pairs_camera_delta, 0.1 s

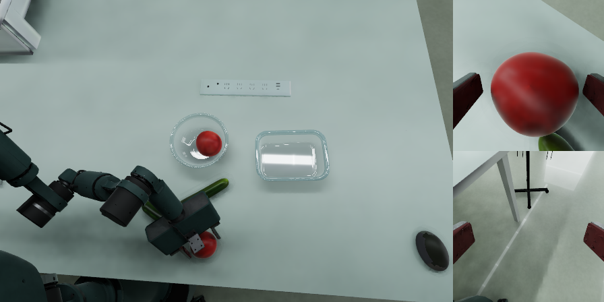R 98 573 490, 74 -13 66, 41 86 -30, 86. L -62 238 676, 32 68 66, -84 53 -13, 79. Camera 762, -6 -33 -94

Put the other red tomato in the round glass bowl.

R: position x=+0 y=+0 z=+0 rotation rx=+0.0 ry=+0.1 rz=+0.0 | L: position x=+1 y=+4 z=+12 rotation rx=+0.4 ry=-0.2 rz=+0.4 grip=-5
